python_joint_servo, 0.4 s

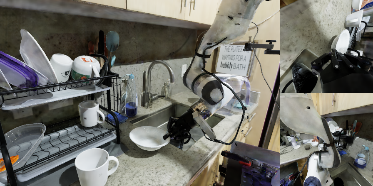R joints -17 16 -2 -151 113 138 -74, 445 -39 56, 60 45 -66, 54 38 75, 8. Camera 221 576 470, 49 -82 -30, -86 -52 2
arm.servo_j([-0.296, 0.272, -0.033, -2.632, 1.965, 2.401, -1.287])
arm.gripper.move(0.008)

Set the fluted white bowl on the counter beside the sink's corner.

arm.servo_j([-0.294, 0.369, -0.040, -2.572, 1.999, 2.419, -1.365])
arm.gripper.move(0.000)
